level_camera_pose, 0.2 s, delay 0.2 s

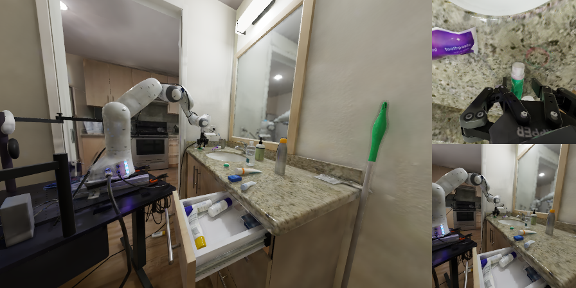R -140 209 1271, -13 98 12, -71 -1 -70, 54. Camera 232, 1 13 99, 100 -5 0
R465552568487598512429499430054

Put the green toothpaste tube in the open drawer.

R465554569488598513428500431054
